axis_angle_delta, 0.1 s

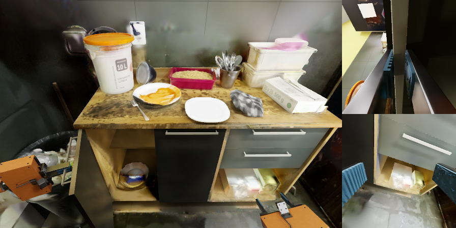R 378 -397 -187, 92 0 -38, 12 -95 29, 88. L 427 377 -50, 40 -92 -2, -1 2 -100, 11. Base. Camera 56 -1 456, 81 0 -58, 0 -100 0

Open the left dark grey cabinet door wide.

right position: 0.0 0.0 0.0
left position: 0.0 0.3 0.0; rotation: -0.06 -0.03 -1.00 0.5; gripper: 0.0
base: 0.0 0.0 0.0
